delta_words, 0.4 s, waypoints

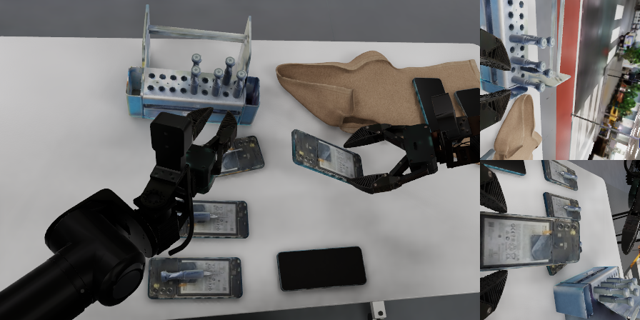R 328 808 355, -85 53 -3, 5 14 99, 74. L 74 728 399, 36 35 87, 93 -24 -29, 26. Camera 889, 14 91 39, 99 -15 0

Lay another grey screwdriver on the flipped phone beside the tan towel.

R right 7 down 25 away 20 tipaway 3 ccw 2 tipright 11 close 19 L left 26 down 21 away 13 tipnear 3 ccw 8 tipleft 7 close 1
